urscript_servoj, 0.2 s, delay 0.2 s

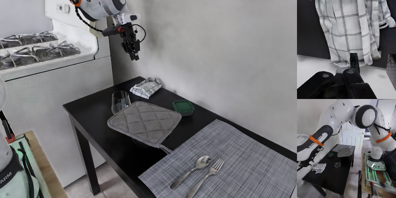R joints 33 37 -4 -83 -18 118 37, 652 305 181, 14 -27 -95, 0 96 -27, 31. Camera 99 -434 509, 56 63 -54, 75 -66 1
servoj([0.5828, 0.6534, -0.0677, -1.4425, -0.3160, 2.0658, 0.6529])
rq_move(162)

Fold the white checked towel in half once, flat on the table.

servoj([0.5505, 0.5708, -0.0365, -1.5582, -0.2725, 2.1167, 0.6353])
rq_move(163)
